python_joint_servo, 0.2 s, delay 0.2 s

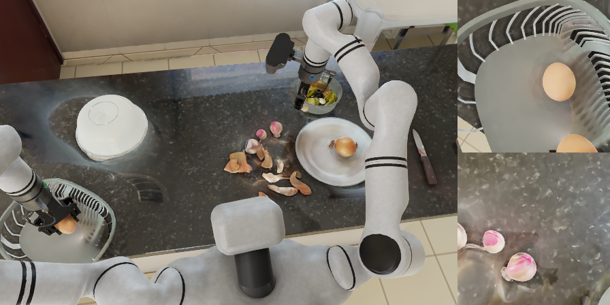R joints 96 69 -137 -28 -84 -100 139, 470 -210 89, 12 -1 -99, 86 -50 11, 10. L joints 44 -1 48 98 46 83 -218, 202 400 92, -1 0 -100, 59 -81 0, 40. Camera -137 69 883, 52 -7 -85, -13 -99 0
right.servo_j([1.673, 1.199, -2.383, -0.488, -1.472, -1.744, 2.422])
right.gripper.move(0.010)
left.servo_j([0.772, -0.021, 0.838, 1.707, 0.800, 1.457, -3.813])
left.gripper.move(0.040)

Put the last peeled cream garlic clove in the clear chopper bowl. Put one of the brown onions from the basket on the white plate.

right.servo_j([1.571, 1.119, -2.375, -0.597, -1.499, -1.604, 2.406])
right.gripper.move(0.000)
left.gripper.move(0.000)
